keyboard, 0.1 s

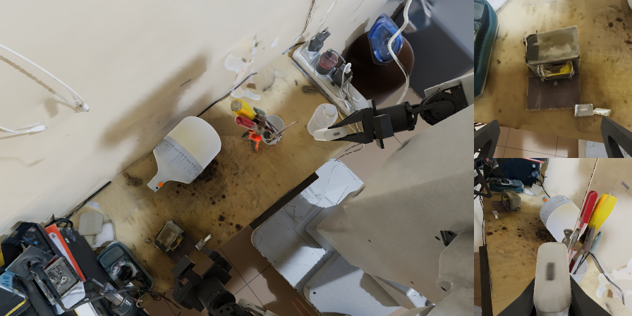R 211 761 208, -94 29 -16, -25 -28 93, 23. L -108 895 -83, -50 74 44, 69 3 73, 89. Camera 970, 0 98 20, 100 0 0

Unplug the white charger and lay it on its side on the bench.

R> a7 f13 s10 i1 q3 l1 x23
